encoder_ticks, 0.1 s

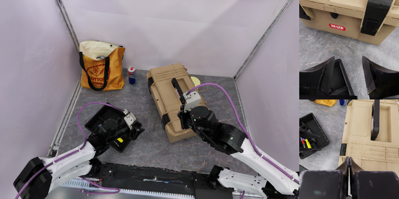R joints 57 59 69 -40 26 14, 214 -87 315, 78 43 -45, 49 -87 0, 0. L joints -37 49 13 21 12 3, 221 94 148, 63 -74 -23, -76 -65 1, 60. Camera -144 30 953, 55 3 -84, 9 -100 3
2700,2724,2833,1592,2348,2203,0,1631,2601,2197,2289,2190,2086,60

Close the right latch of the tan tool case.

2701,2726,2829,1591,2351,2206,0,1633,2602,2197,2294,2203,2088,60
